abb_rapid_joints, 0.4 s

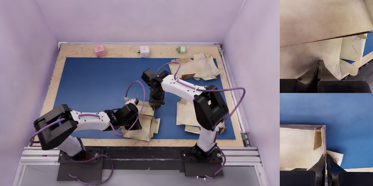R joints 40 106 77 -57 3 49, 239 -77 66, 8 1 -100, -15 -99 -2, 2. L joints -58 87 34 1 1 -57, 148 3 20, 31 -52 -80, -13 -85 51, 0. Camera -163 6 959, 48 0 -88, 0 -100 0
T_ROB_R: MoveAbsJ [40.0,105.6,77.0,-57.3,2.9,48.7], vmax, fine, tool0;
T_ROB_R: g_MoveTo 1.5;
T_ROB_L: MoveAbsJ [-58.2,87.0,33.5,1.0,0.5,-56.6], vmax, fine, tool0;
T_ROB_L: g_MoveTo 0.0;

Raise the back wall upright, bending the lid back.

T_ROB_R: MoveAbsJ [40.0,105.2,76.7,-57.3,2.2,49.3], vmax, fine, tool0;
T_ROB_R: g_MoveTo 36.8;
T_ROB_L: MoveAbsJ [-58.2,87.1,33.6,-0.9,0.1,-56.2], vmax, fine, tool0;
